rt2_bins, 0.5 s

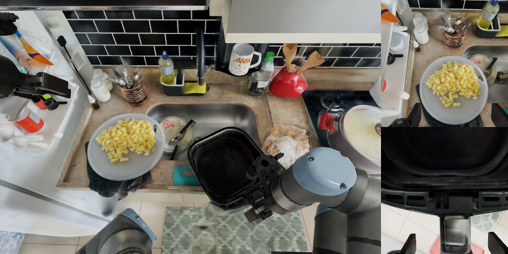R 188 -177 143, -2 3 -100, 48 -87 -4, 88. L 375 354 423, 47 -3 -88, -1 -100 3, 87. Camera 79 27 756, 53 2 -84, 2 -100 -1

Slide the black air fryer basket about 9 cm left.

0 128 127 126 128 128 128 0 128 128 128 128 128 128 1
